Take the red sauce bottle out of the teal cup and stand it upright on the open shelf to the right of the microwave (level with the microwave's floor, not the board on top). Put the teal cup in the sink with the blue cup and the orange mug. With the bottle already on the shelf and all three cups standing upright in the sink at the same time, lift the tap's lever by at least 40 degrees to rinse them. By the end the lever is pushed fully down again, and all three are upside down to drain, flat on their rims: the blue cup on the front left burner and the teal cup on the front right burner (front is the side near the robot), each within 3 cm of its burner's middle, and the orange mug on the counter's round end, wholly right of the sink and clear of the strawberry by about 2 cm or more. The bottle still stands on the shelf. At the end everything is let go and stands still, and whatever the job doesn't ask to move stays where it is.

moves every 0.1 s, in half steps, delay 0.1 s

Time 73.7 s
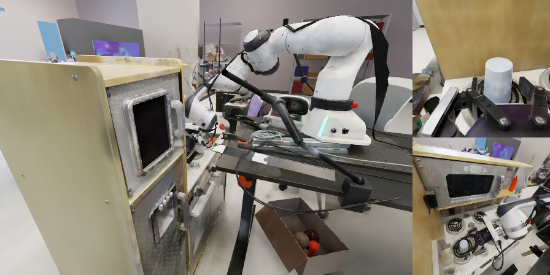C523 R464607417459526413410504544073e566498488

R523462547525492495500
R542454565531492492460
R562458575535492488460
R570470566532494485460
R581484562530496484465
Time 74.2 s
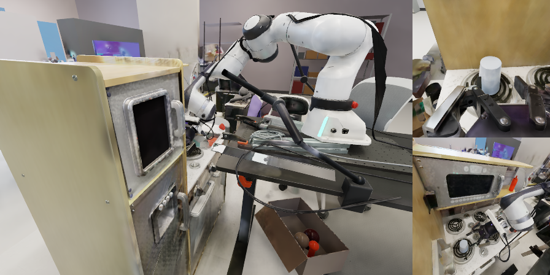C523 R466601427463538415408498539054e564484487

R588496560528498482475
R594504563530498481486
R578506544523498483500
R576504547524496484500
R575506551526496485500
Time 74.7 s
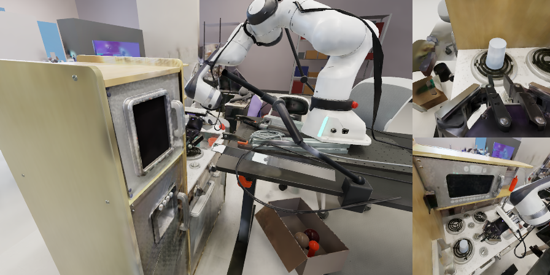C523 R477599440468554422407499537024e567469487

R580508561530494484500
R567506545523496486500
R564508548526496485500
R563510552529494485500
R568514562532492485500
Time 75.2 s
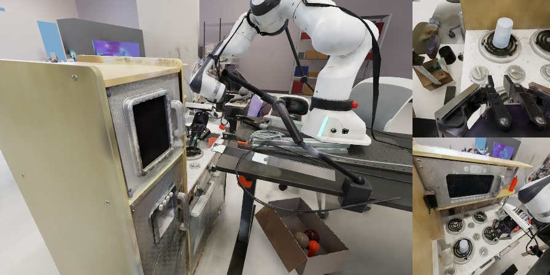C523 R486599452474566429406499534024e569460485

R557512544525494487500
R556514548525494487500
R555518556527492487500
R559524567530490486500
R549520547525492490500
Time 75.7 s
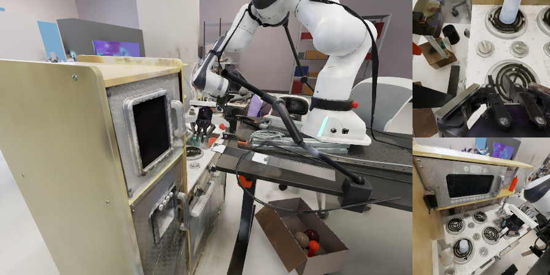C523 R494600465481577439404500529024e569453481

R543522551525492490500
R544526556526490488500
R545530568530488486500
R535528551525492490500
R527530555523490491500
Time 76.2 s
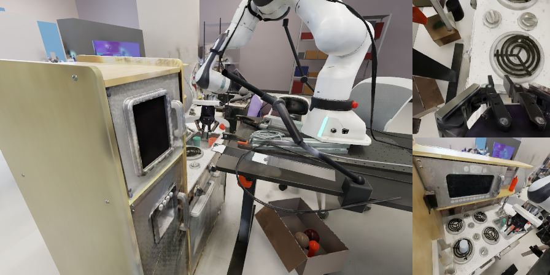C523 R501602479489587452403501523024e567449478

R523536562523488491500
R524542576528486489500
R518540558521488491500
R514544557521488491500
R512550563522486490500
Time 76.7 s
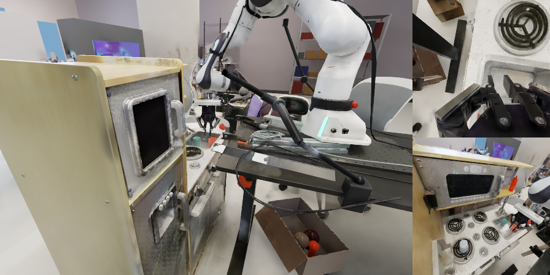C523 R504603493497593464401503516024e565449475

R511558576525484490500
R510560556519486493500
R506566558518486492500
R506572563519484490500
R505574573522482490500
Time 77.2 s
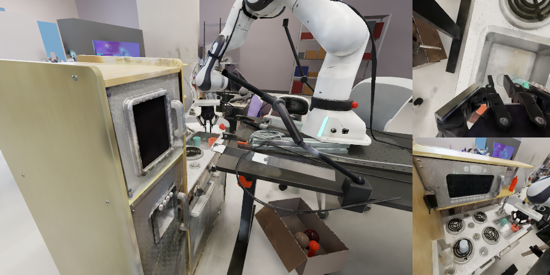C523 R505604507504597477400506508024e561451473

R506570558518486492500
R505570549515488492500
R506568542513488491500
R507566538512488492500
R508566531509490492500
